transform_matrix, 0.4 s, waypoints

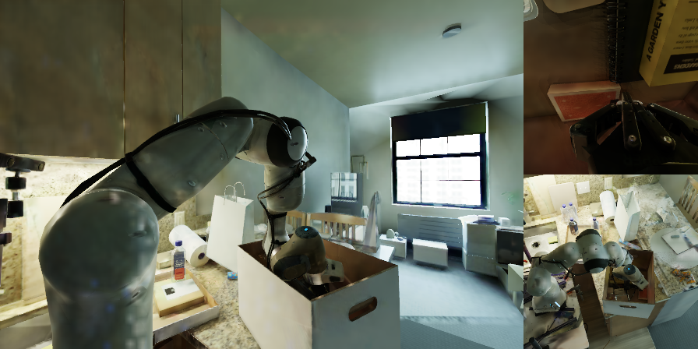R 628 -80 18, 40 1 -91, 39 90 18, 0. Camera -107 -349 498, 81 59 1, 59 -81 -1
matrix: -0.828 0.389 0.404 0.628 0.428 0.904 0.007 -0.080 -0.362 0.179 -0.915 0.018; gripper: 0.000

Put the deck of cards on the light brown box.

matrix: -0.852 0.413 0.322 0.598 0.419 0.906 -0.052 -0.107 -0.313 0.091 -0.945 0.024
